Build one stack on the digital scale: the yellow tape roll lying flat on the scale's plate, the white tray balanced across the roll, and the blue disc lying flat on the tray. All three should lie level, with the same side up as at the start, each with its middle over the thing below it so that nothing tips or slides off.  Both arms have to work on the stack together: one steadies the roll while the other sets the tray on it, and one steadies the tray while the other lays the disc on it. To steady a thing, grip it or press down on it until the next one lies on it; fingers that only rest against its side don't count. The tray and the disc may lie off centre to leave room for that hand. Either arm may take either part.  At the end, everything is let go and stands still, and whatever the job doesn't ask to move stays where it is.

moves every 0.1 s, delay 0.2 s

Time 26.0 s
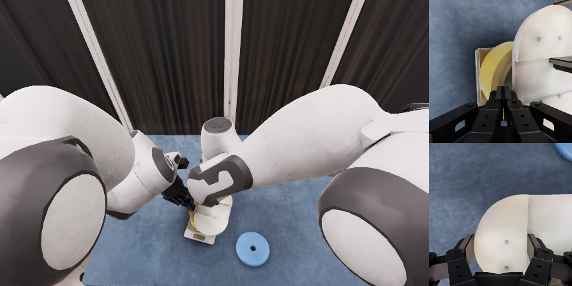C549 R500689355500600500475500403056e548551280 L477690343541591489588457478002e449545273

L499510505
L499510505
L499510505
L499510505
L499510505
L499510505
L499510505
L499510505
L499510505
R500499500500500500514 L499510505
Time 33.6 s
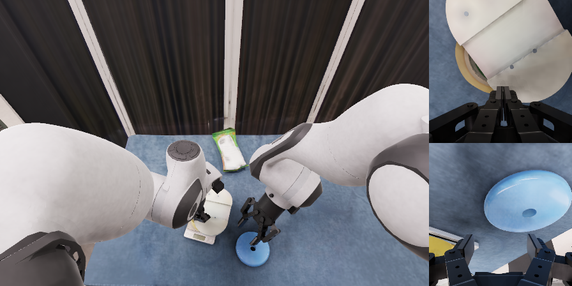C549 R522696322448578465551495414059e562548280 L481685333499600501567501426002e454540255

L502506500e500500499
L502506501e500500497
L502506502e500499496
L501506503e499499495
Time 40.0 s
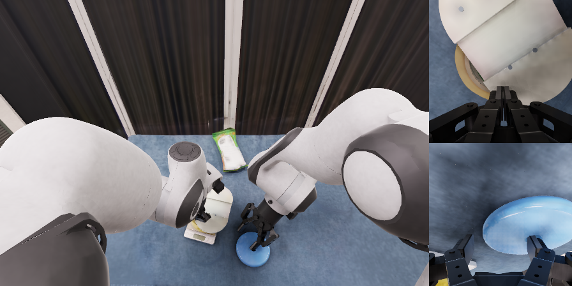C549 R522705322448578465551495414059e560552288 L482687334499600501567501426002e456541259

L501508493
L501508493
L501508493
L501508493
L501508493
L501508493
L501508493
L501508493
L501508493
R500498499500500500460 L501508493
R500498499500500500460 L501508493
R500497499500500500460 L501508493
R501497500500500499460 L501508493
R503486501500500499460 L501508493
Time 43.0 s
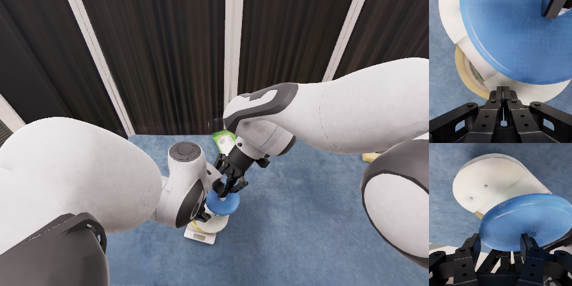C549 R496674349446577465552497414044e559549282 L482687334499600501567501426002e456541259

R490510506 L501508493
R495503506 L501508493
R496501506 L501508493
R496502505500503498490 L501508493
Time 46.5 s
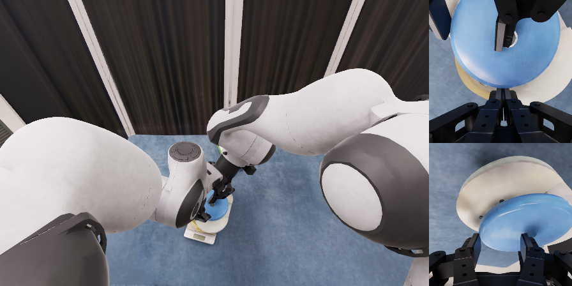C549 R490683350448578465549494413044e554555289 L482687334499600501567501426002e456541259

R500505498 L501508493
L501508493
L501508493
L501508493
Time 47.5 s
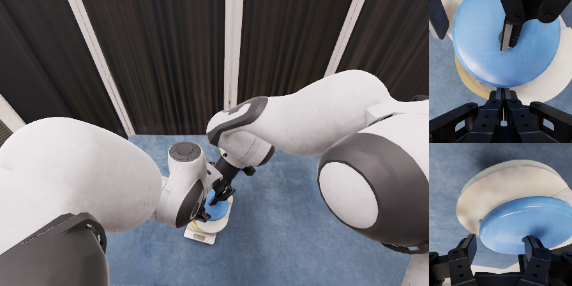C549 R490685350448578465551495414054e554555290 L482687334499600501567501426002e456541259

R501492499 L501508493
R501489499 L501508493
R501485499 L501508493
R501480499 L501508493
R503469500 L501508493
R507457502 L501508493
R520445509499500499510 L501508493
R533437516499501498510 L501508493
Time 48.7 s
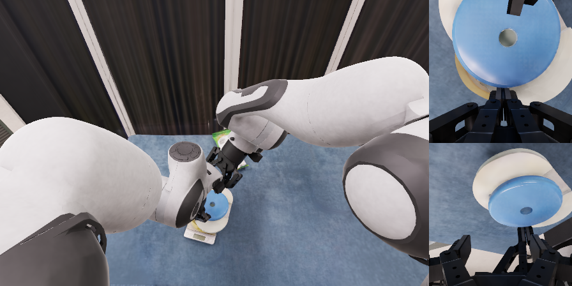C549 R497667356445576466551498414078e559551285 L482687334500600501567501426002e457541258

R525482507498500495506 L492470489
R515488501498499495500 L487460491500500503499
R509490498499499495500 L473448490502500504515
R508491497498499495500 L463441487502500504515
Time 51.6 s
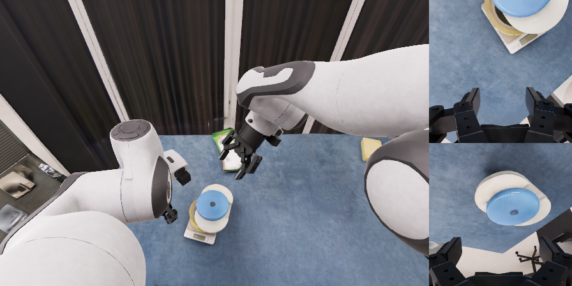C549 R507660360448578465550495414085e563549282 L461662326500600500567500426051e468545220

L501501502
L501501502
L501501502
L501501502
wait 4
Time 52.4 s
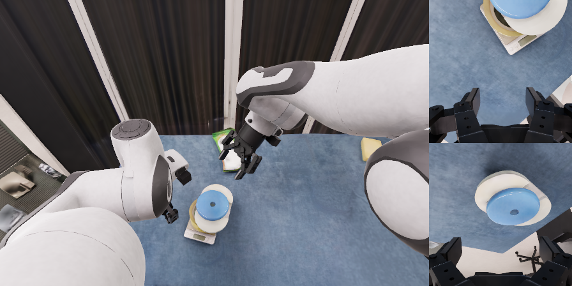C549 R507660360448578465550495414085e562549282 L462663326500600499567499426051e468545221

hold
hold
hold
hold
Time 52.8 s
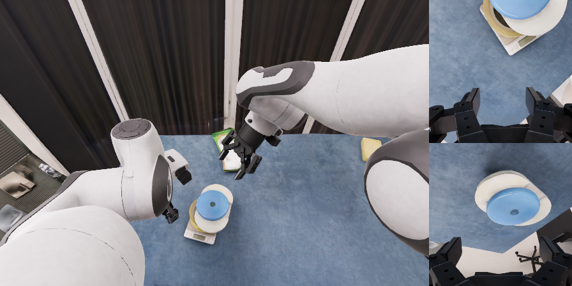C549 R507660360448578465550495414085e562549282 L462663326500600499567499426051e468544222

hold
hold
hold
hold
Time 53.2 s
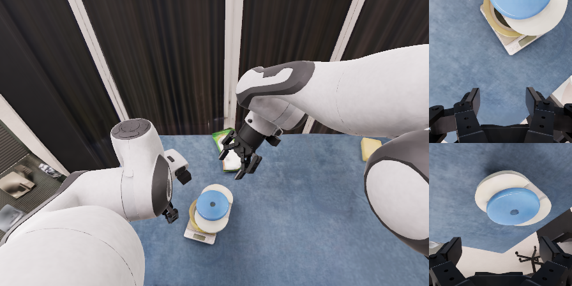C549 R507660360448578465551495414085e562549282 L462663326500600499567499426051e468544222

hold
hold
hold
hold
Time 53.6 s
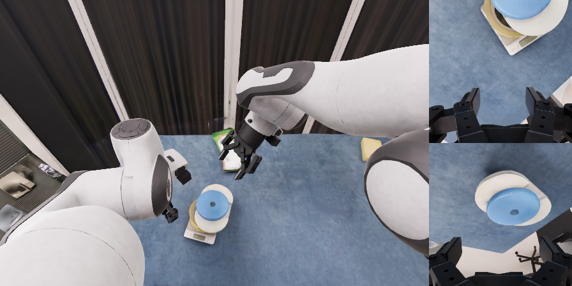C549 R507660360448578465551495414085e562549282 L462663326500600499567499426051e468544222

done
